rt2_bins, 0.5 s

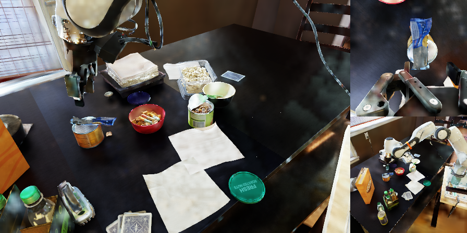R 745 204 161, 16 11 -98, -51 86 1, 66. Camera 219 491 493, 48 -63 -61, -82 -58 -4

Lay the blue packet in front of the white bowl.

0 128 128 128 128 128 128 63
